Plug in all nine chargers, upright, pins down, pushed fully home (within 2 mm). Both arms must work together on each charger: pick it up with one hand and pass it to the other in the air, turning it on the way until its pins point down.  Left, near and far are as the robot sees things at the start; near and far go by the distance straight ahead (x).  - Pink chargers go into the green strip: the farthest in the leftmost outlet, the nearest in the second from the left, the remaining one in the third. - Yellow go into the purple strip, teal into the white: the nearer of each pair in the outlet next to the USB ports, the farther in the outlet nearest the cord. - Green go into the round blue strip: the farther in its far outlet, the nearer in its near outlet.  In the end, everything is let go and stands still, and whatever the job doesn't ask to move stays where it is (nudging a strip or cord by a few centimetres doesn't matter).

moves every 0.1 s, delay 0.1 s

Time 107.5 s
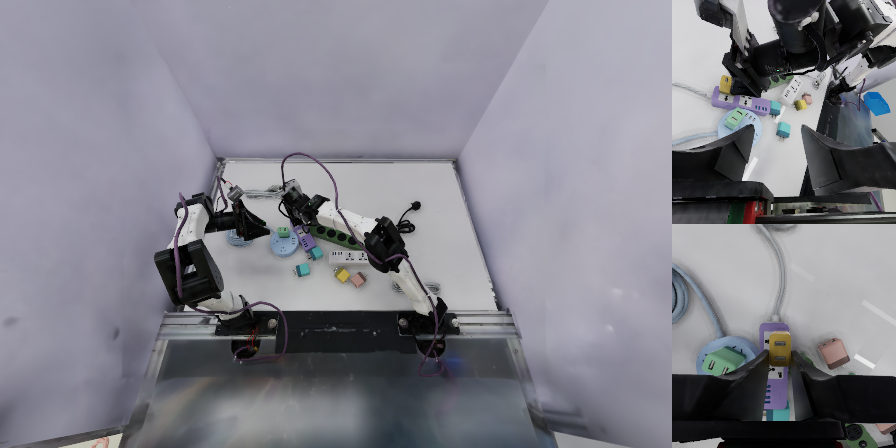C559 R464719391468575557587499550026 L444688364591525533541448425068

R503517497498500497490
R503517497498500497490
R500500500500500500490
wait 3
R501504500
R501509499499500499490
R502512498
R502514498
R503518498498500498490
R504522496497500496490
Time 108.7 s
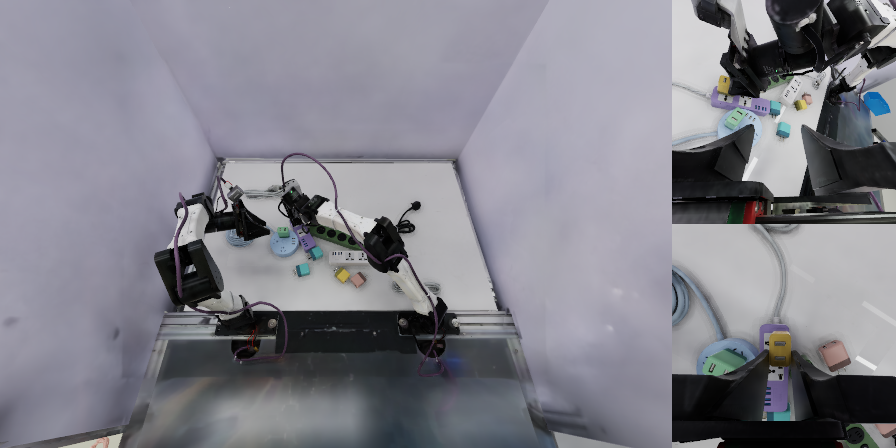C559 R463719392467575558587500550026 L444688364591525533541448425068

R506525495496500495490
R507529494495500495490
R508532493495500494490
R509536492494500493490
R510537492494500493490
R511540491493500492490
R513544490493500491490
R514547489492500490490
R514549488492500490490
R516552487491500489490
R517555486490500488490
R518557485490499487490
R519559484489499487490
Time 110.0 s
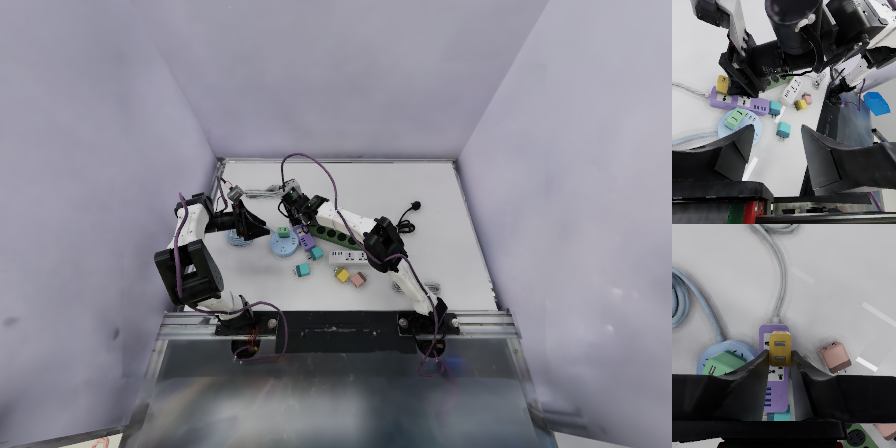C559 R463719392467574558587500550026 L444688364591525533541448425068

R520562483489499486490
R522564481488499485490
R522557481488500486490
R522558481488499486490
R522557481488499486490
R522557481488499486490
R522557481488499486490
R522557481488499486490
R522557481488499486490
R522557481488499486490
R522557481488499486490
R522557481488499486490
R522557481488499486490
R517543485491500489490 L500500500500500500487
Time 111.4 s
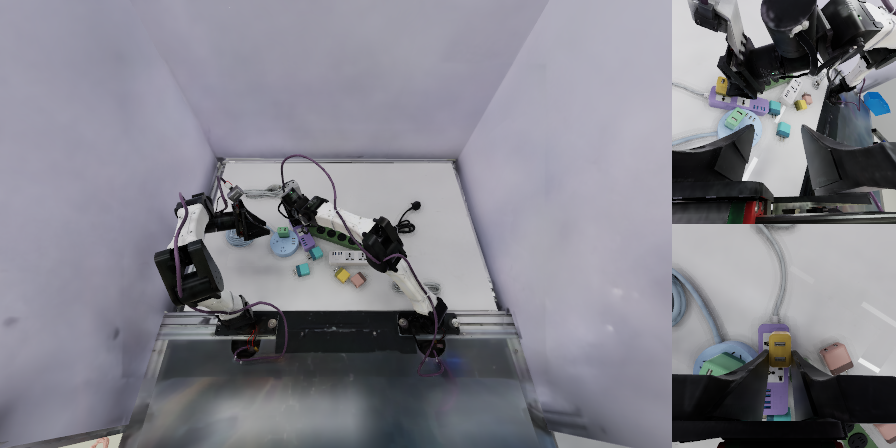C559 R463721392468575558587499550026 L444688364591525533541448425068

R512530489493500492490 L500500500500500500487
R507516493496500495490 L500500500500500500491
R506512495497500496490
R503504497498500498490
R500496500500500500490 L500499500
R500496500500500500527
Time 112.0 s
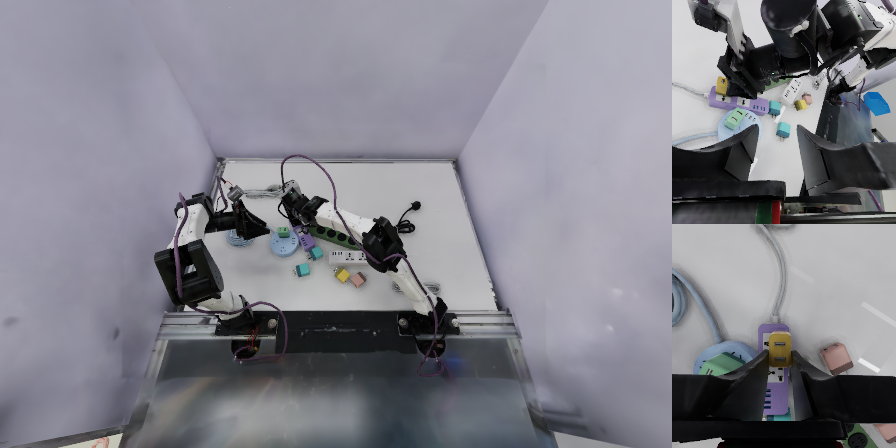C559 R463721392468575558587499550026 L444688364591525533541448425055

R500496500500500500527
R500497499500500500525
R500493500
R498487501
R498485501502500503500
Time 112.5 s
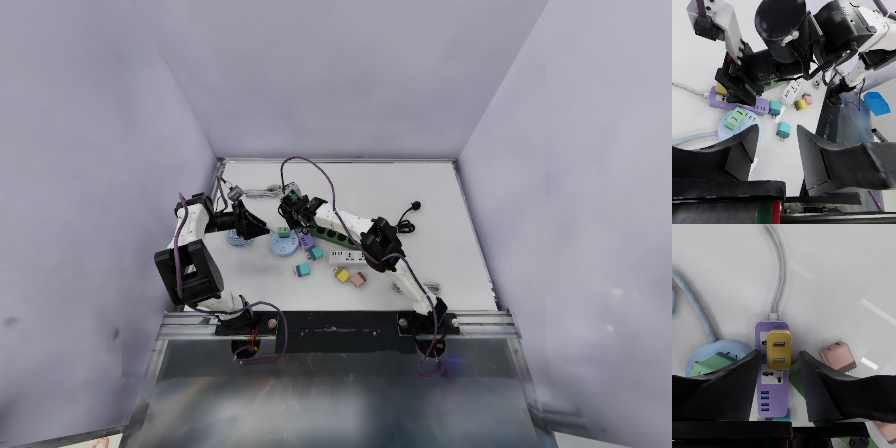C559 R464724392469576557587498550052 L444688364591525533541448425055

R498485501502500503500
R498479501
R498474501
R498464501
R498455501502500503500
R503448501501498502500
R509446500500496500500
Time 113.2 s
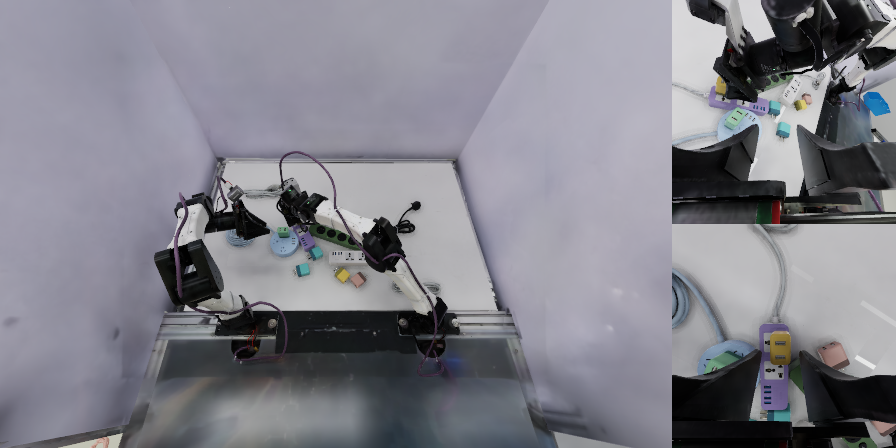C559 R462715393468575558587499550052 L444688363591525532541448425055

R512459499499496499500
R524475501497490497500
R535491503495483495500
R544499504495478495500
R544498507496475497500
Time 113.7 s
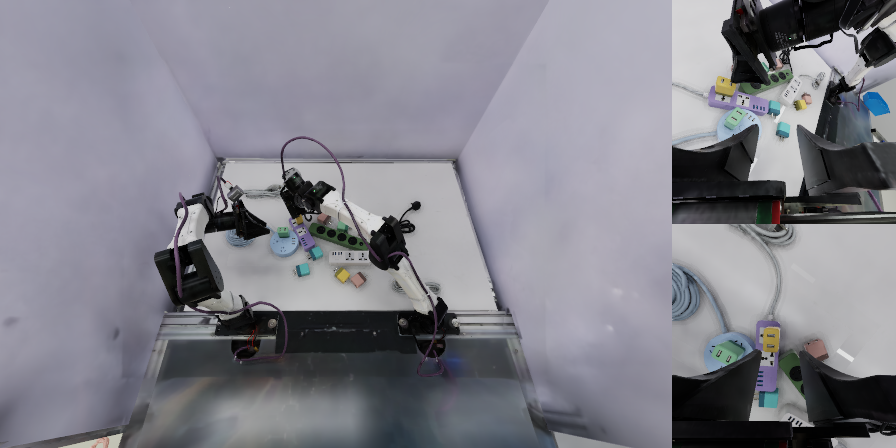C559 R471709395466579551581498558052 L444688363591525532541448425055

R538497508498473500500
R530498508499471502500
R515497503500476503500
R510503501500479503500
R505506499501482504500
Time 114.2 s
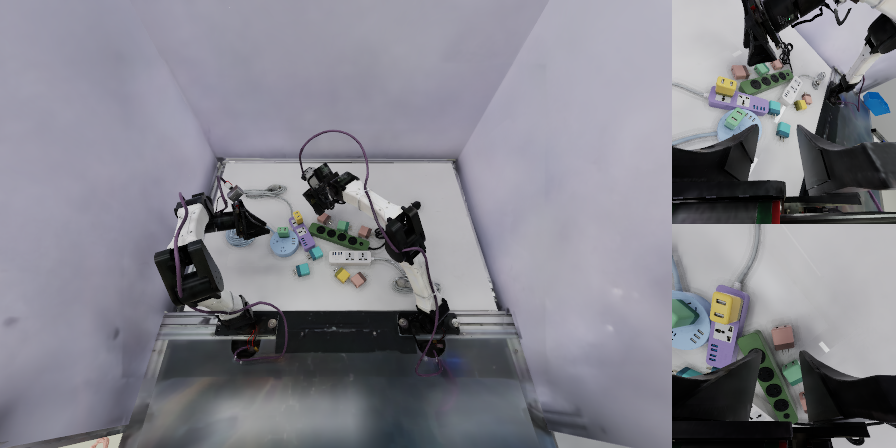C559 R487712399458583537566499575052 L444688364591525532541448425055

R506510497500484503500
R507506499501487503500
R502501502502491504500
R497500501503494505500
R495500499503495504500
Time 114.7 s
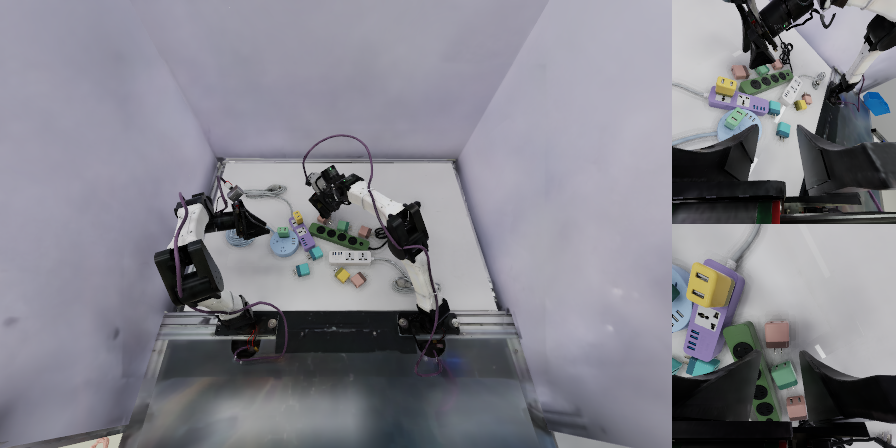C559 R490719399455584530556500583052 L444688364591525532541448425055

R495501498502496504500
R495499499502497504500
R495500499502497504500
R496501499502498504500
R496501498501498504500
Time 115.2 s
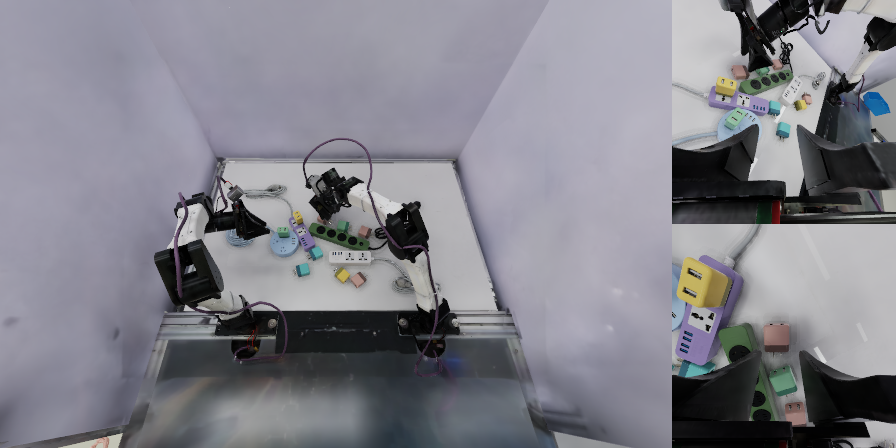C559 R490722399454584530555500583052 L444688364591525532541448425055

R496498499501498504500
R496494499501498504500
R496494499501498503500
R497494498501498503500
R497494498501498503500
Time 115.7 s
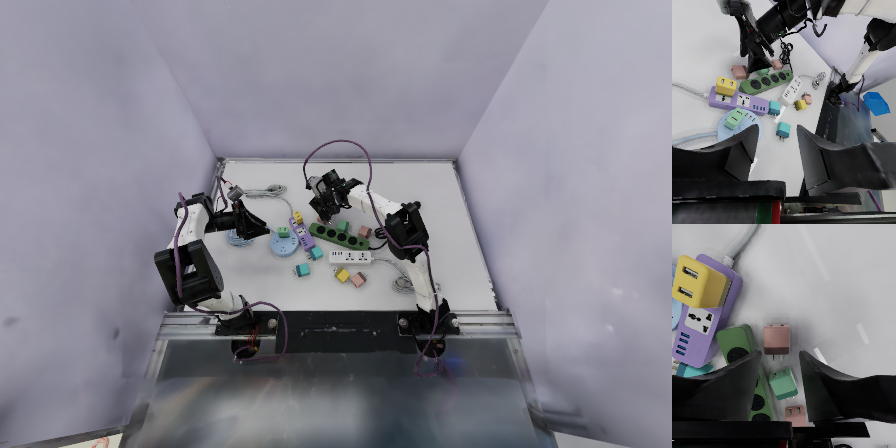C559 R490723399453583530555500584052 L444688364591525532541448425055

R497495498501498503500
R498494499
R498492500
R499492501
R500496501
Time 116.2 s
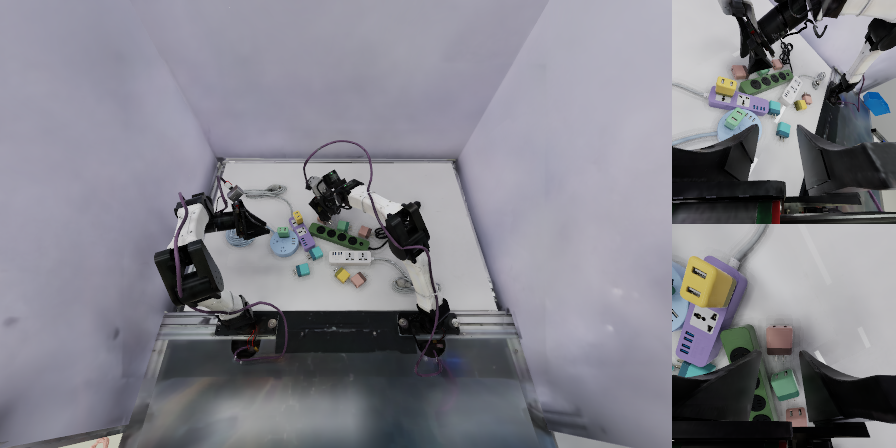C559 R489722399451582530553501585052 L444688364591525532541448425055

hold
R502504500
R502504499
R502504500
R501504499
R501503500
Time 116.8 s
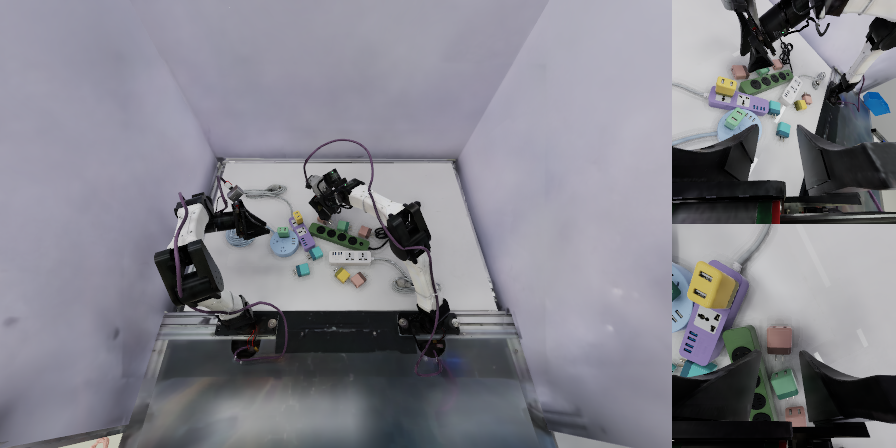C559 R489721399450581531553501585052 L444688364591525532541448425055

R501503500
R501503500
R501503500
R500503499
R500503499
R500503499
R500502500
R500502499
R500502500
R499506499
R498509498
R498514498
R498516498499500499500
R497517500
R496518501
R496518500
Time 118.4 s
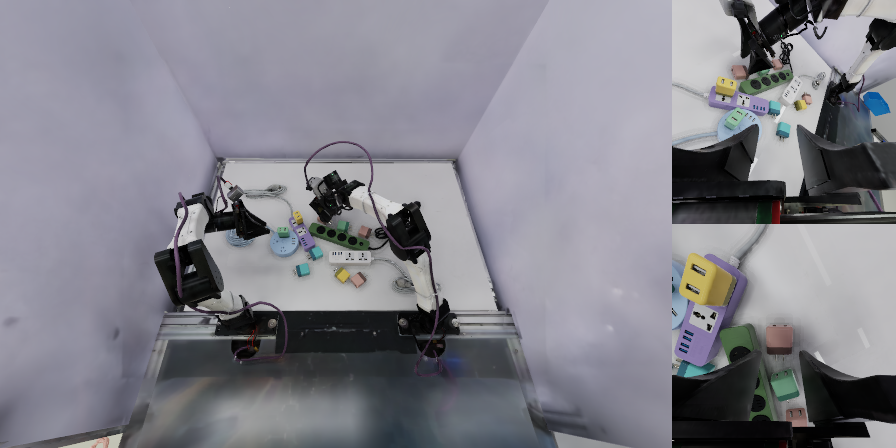C559 R489723399450581530553501585052 L444688364591525532541448425055

R497520499
R497520499
R497519500
R496519500
R497520500
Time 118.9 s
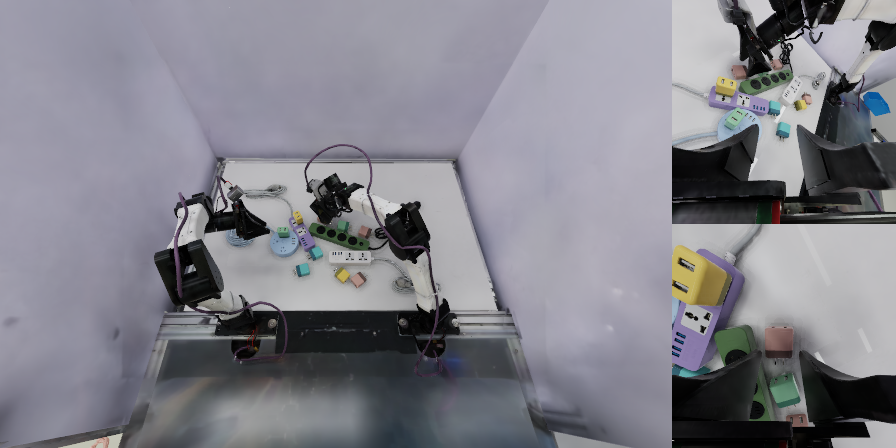C559 R489727399451582530553501585052 L444688364591525532541448425055

R497519500
R497516499
R497513500
R497511500
R497511499
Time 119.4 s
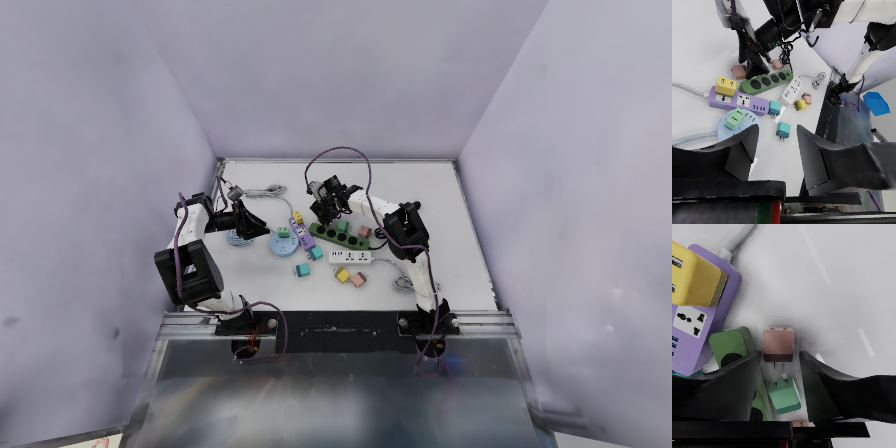C559 R489729399450581530553501585052 L444688364591525532541448425055

R498511499
R498510499
R498507498
R498503499
R499500499
